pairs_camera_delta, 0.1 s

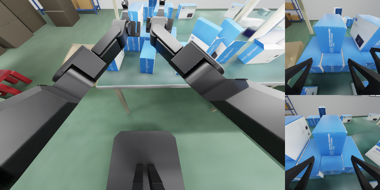R 104 -425 494, 19 -62 76, 98 17 -11, 99. L -76 -418 503, 14 -62 77, 99 14 -7, 99. Base. Camera 382, 0 -50 -87

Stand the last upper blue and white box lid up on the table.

R: position x=-1 y=-2 z=-2 rotation rx=+0.0 ry=-0.2 rz=+0.2 grip=+1 | L: position x=-1 y=-8 z=-8 rotation rx=+0.9 ry=+0.2 rz=-0.1 grip=+1
